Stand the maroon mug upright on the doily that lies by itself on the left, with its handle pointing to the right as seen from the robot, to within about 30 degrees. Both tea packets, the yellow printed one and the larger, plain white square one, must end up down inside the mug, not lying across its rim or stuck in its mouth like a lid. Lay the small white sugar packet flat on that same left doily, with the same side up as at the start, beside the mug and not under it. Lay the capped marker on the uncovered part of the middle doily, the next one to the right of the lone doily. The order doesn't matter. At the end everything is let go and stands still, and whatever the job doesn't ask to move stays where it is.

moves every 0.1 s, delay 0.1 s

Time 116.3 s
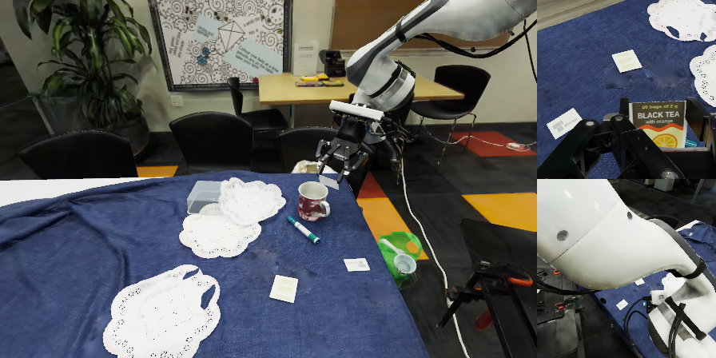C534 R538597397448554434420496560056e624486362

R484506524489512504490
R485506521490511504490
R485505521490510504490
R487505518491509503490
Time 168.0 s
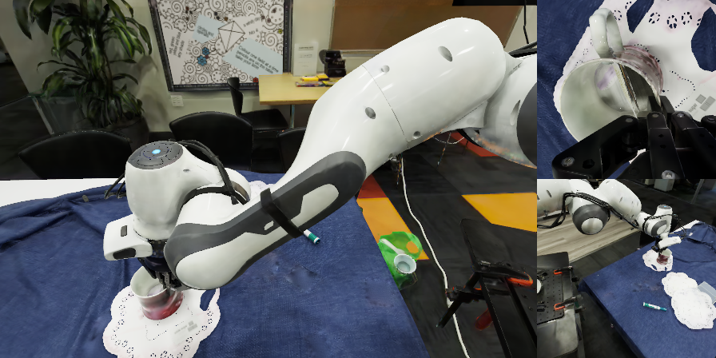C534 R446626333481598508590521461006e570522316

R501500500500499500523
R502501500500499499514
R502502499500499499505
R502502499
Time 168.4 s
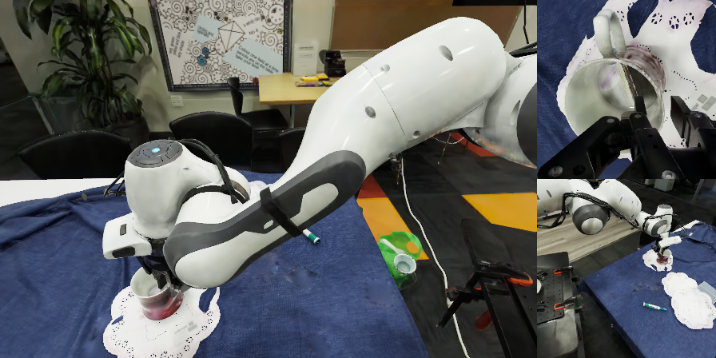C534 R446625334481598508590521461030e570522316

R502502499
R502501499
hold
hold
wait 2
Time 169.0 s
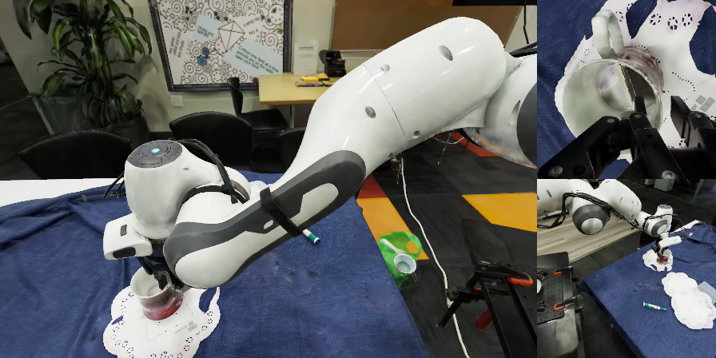C534 R446626334481598508590521462030e570521316

R503489498
R505478498
R510471500499505500500
R516466503497511500500
R526471510496517500525
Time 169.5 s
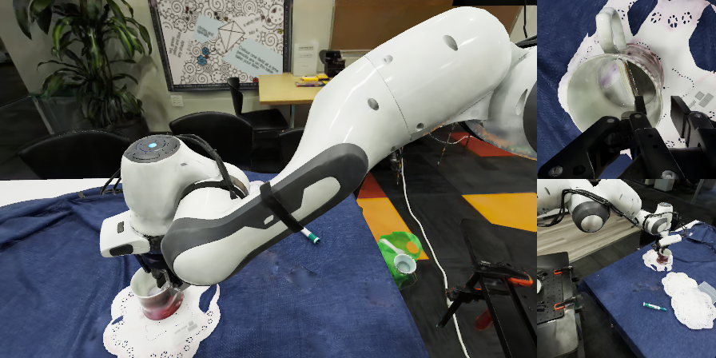C534 R446622333481598508590521461030e570518316

R534479517495521500525
R540488522493524501522
R543495523492526502513
R544499524492528503500
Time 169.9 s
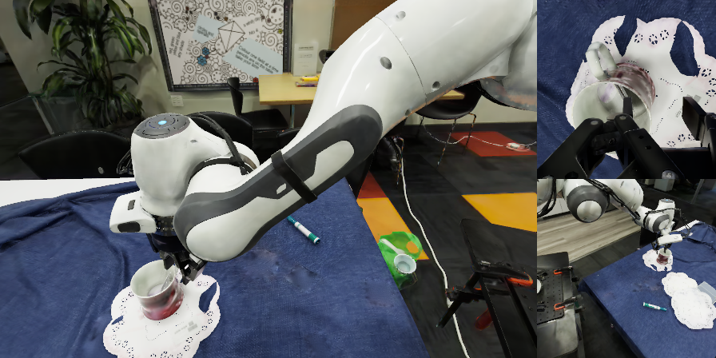C534 R453617338483598509581519445053e573508319

R545500523492529504500
R544500522492529504500
R544500522492529505500
R544499522492529505500
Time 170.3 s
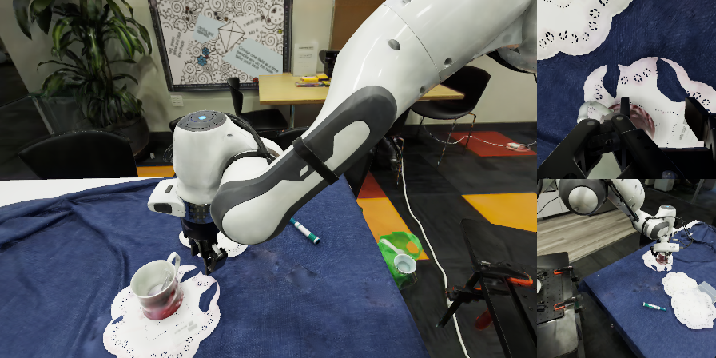C534 R463620347484598507564516425055e576500324

R543499522493530506500
R543499522493530506500
R543499522493530507500
R543498521494529507500
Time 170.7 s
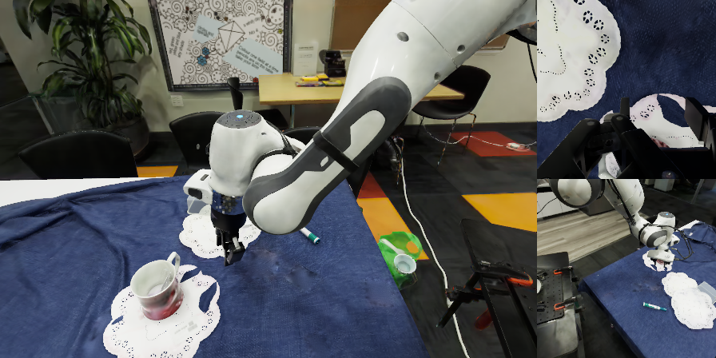C534 R474623355482598507541514410055e580494327

R542498522494529507500
R542498522495529508500
R541498522495530508500
R541498523495530508500
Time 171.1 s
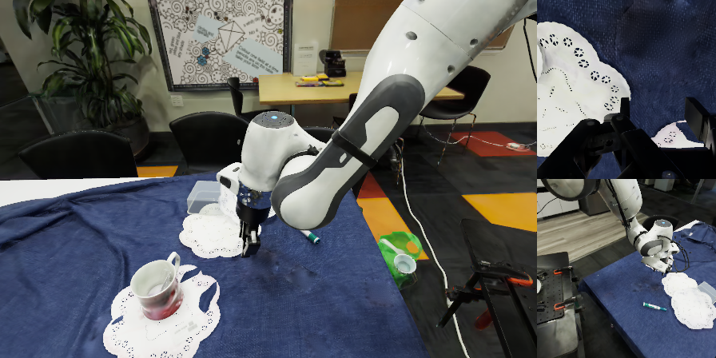C534 R485625363479597508515512402055e583490329

R541498523496530508500
R541498523497530509500
R541498523497530509500
R541498523498529509500
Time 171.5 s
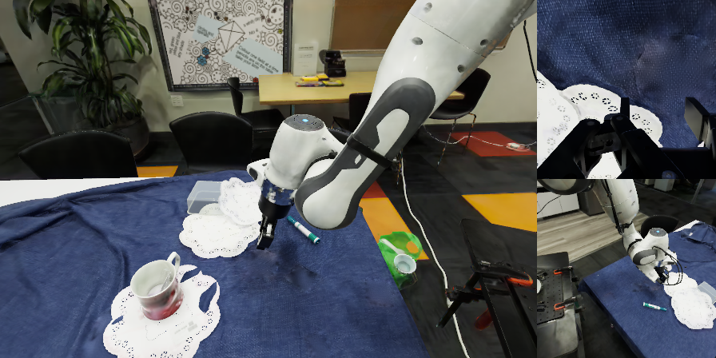C534 R496628372475596512487509401055e585488330

R540498524498529509500
R540498524499529509500
R540498524499530509500
R540499524500530509500
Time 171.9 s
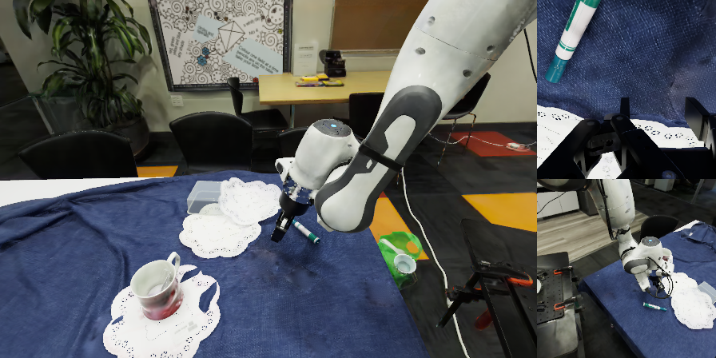C534 R507630380473595518461506408055e586487331

R537498523501528508500
R528497516501521507500
R523498513502519506500
R520499511502518506500
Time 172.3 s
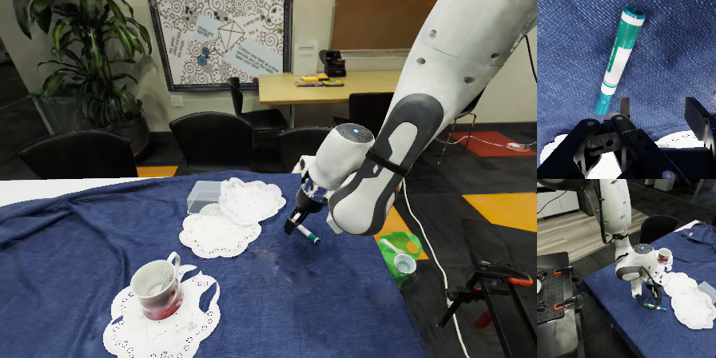C534 R517632387472593524440503420055e586487331

R519500511502517505500
R516502510502514505500
R513504508502512505500
R510506508502511504500
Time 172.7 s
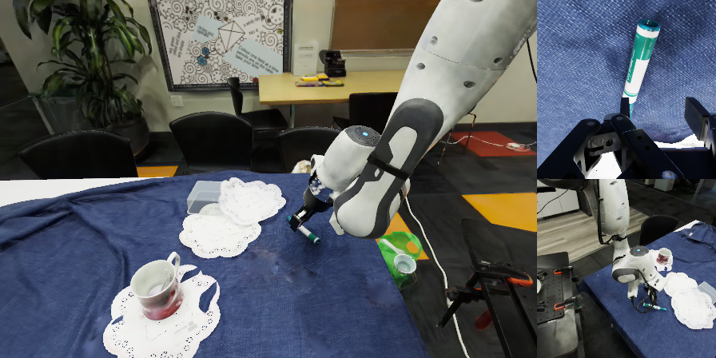C534 R522632390473592529430502428055e586487330

R509507507502511504500
R507507506502510504500
R506507506502509504500
R506507506503509504500
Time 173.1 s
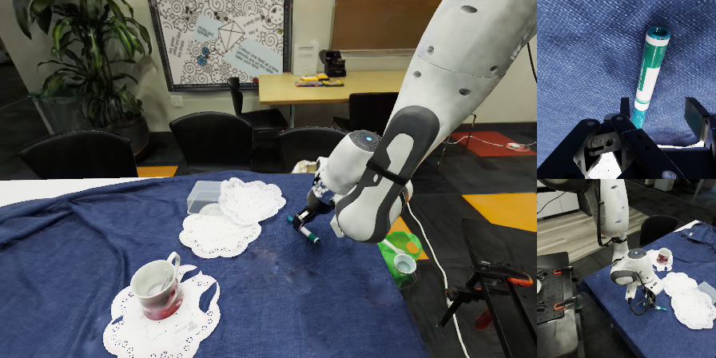C534 R524634391474592531425501434055e585488330

R505505506503508503500
R503503505503506503500
R501501504502505503500
R500500504502504503500
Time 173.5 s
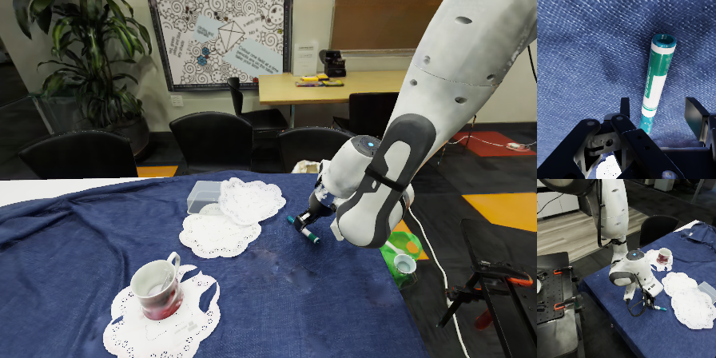C534 R525636392475591533422501437055e583490329

R500499505502504503500
R500499505502504503500
R500500503501503502500
hold
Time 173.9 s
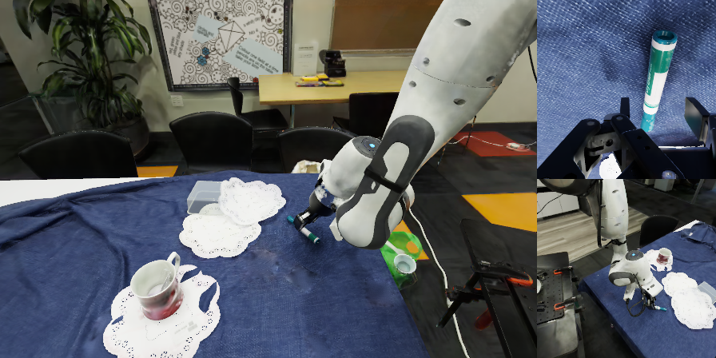C534 R525636393474590534421500439055e583490329

hold
hold
hold
hold
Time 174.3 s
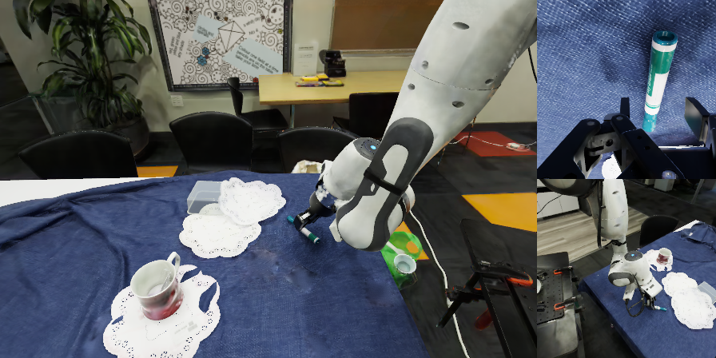C534 R525636393474590535420500440055e583491329

hold
R501506497500501500500
R502512494500502500500
R502517494
R501520496
R500517499
R499513502
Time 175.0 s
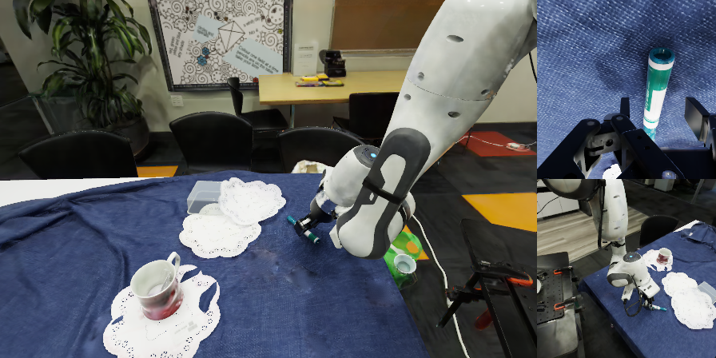C534 R526640391474590535419500441055e581494328

R499508502
R499504502
R499501501500500500460
R499500501500500500460
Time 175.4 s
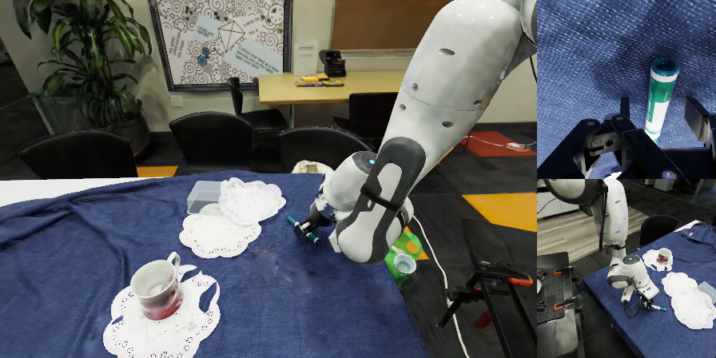C534 R526642391474590535419500441053e580496329

R499500501500500500460
R500501500500500500460
R500501500500500500467
R501501500500500500476
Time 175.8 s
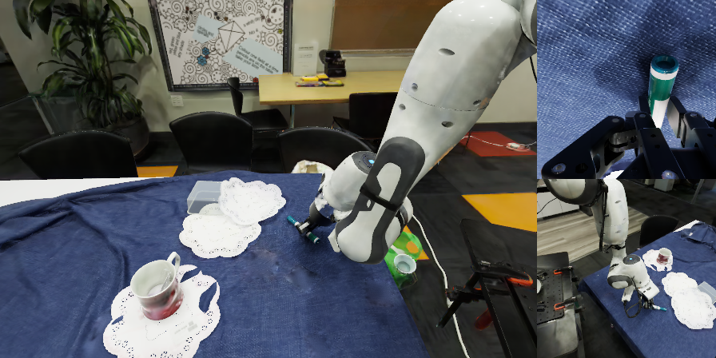C534 R526642391474590535419500441021e580496329

R500501500500500500482
R500501500500500500482
R500500500500500500482
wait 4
R497490500500499500490
R494479500500497500490
R481474499500495500490
R469469498500492499490
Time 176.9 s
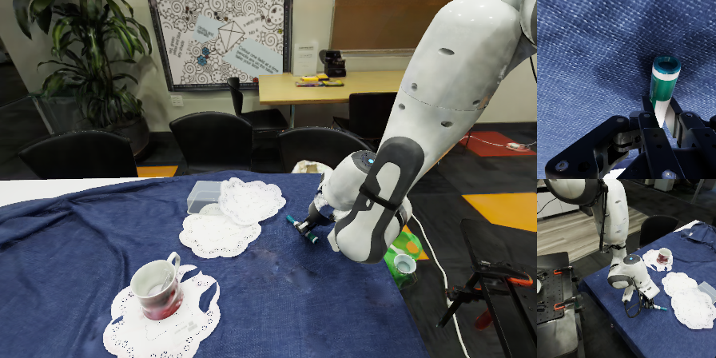C534 R525641392473589536419500441017e580496329

R459473496499490498490
R455479494498489497490
R459485495498489497490
R460490497499489497490
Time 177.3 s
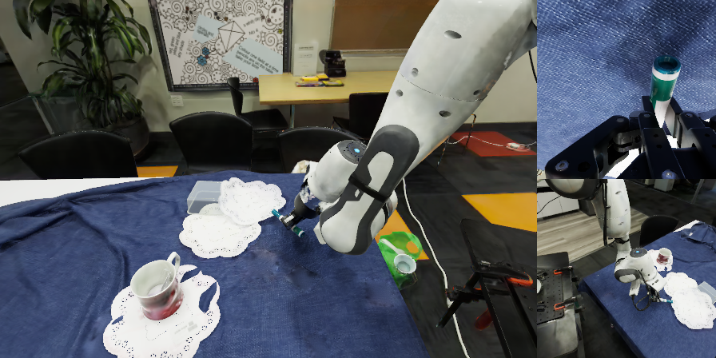C534 R513635391470589535423499436017e580494326

R459494499499488497490
R455498499499488497490
R464501500499490497490
R462503499499490497490
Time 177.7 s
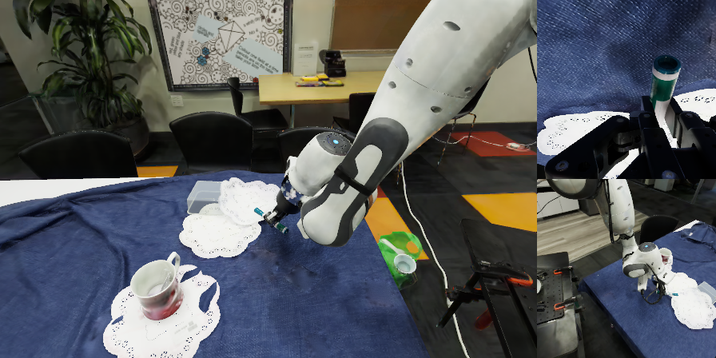C534 R500632391467589532429499430017e579496325

R459504499499489497490
R453503499499488497490
R461502500499490498490
R459502501500490498490
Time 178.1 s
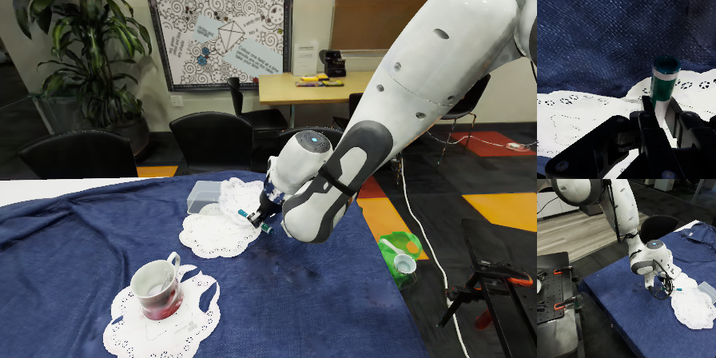C534 R489632390465589529435499424017e577500325

R458503502500490498490
R452503502500489498490
R463502502500491498490
R462504503500491498490
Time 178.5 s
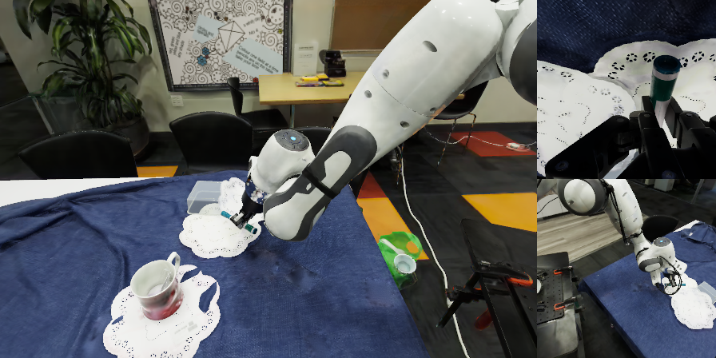C534 R477632389463589526440499420017e576506326

R464506505500491498490
R463506505500490498490
R467509506500491498490
R473511508500492498490
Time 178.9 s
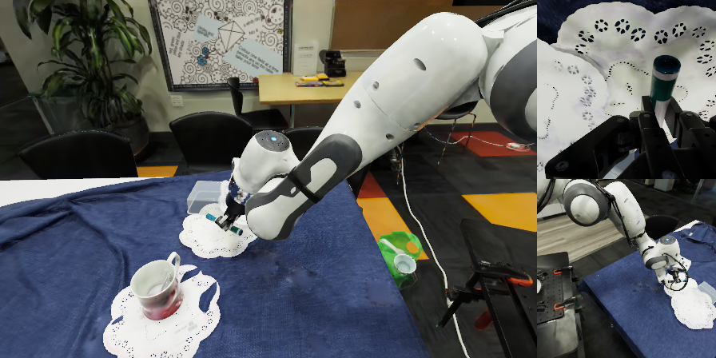C534 R467633388462589524446499416017e574514326

R480512509500493498490
R484511510500494499490
R489507510500495499490
R493506510500496499490
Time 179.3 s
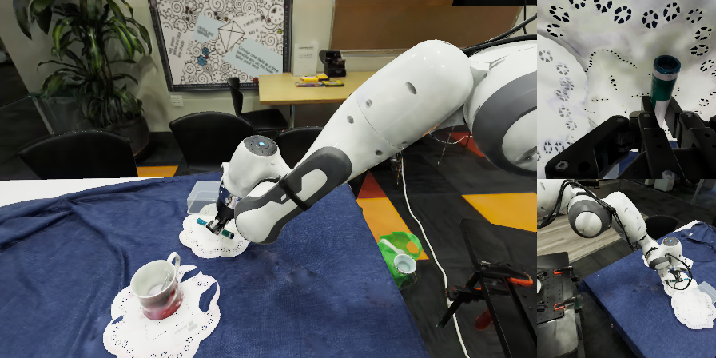C534 R461636388461589522450499414017e574523327

R497506509500497498490
R499507508500497498490
R499508508500497498490
R500508508500497498490
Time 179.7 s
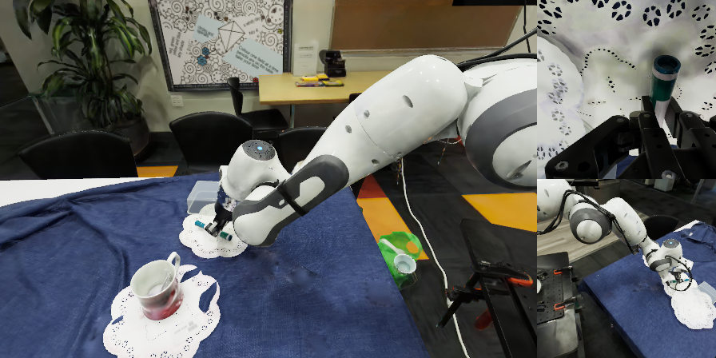C534 R460639388460589522451499413017e574527327

R500505508500497498490
R501501508500497498490
R501499508500498498490
R501497507499498498490
